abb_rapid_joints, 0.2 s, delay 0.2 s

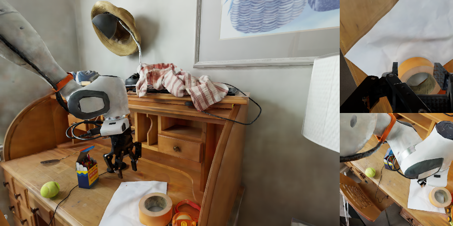R joints 0 23 -19 -118 6 146 74, 586 -202 145, 8 -9 -99, 99 -11 9, 56. Camera 246 -671 478, 77 61 -20, 63 -78 0
MoveAbsJ [0.0,22.6,-18.5,-117.9,5.8,145.9,74.2], vmax, fine, tool0;
g_MoveTo 56.1;

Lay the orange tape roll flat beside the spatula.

MoveAbsJ [-8.9,33.4,-18.4,-105.7,13.4,137.5,74.0], vmax, fine, tool0;
